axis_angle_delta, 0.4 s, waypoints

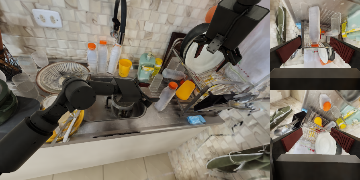R 474 -225 506, 25 -43 -87, 87 50 0, 84. L 496 -74 305, 22 -90 -38, 97 24 0, 84. Camera 161 179 721, 62 -29 -73, -20 -96 21

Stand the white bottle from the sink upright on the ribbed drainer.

right position: 0.1 0.0 -0.1; rotation: 0.83 -0.43 -0.35 0.3; gripper: 8.6
left position: -0.1 -0.1 0.0; rotation: -0.61 0.65 -0.45 0.4; gripper: 8.6
